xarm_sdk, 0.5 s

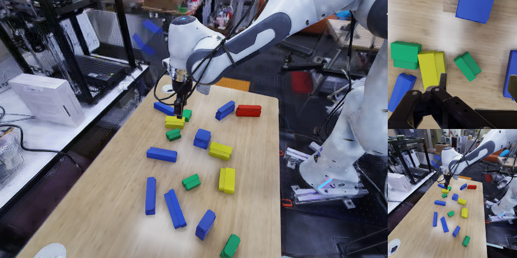R 601 -73 178, 2 -4 -100, 2 100 -4, 77. Camera 478 506 686, 8 -69 -72, -99 -16 5
arm.set_servo_cartesian([600.9, -73.2, 177.6, -177.7, 1.0, 178.9])
arm.set_gripper_position(745)

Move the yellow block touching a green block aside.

arm.set_servo_cartesian([646.4, -130.9, 164.2, -180.1, -0.1, 183.9])
arm.set_gripper_position(749)
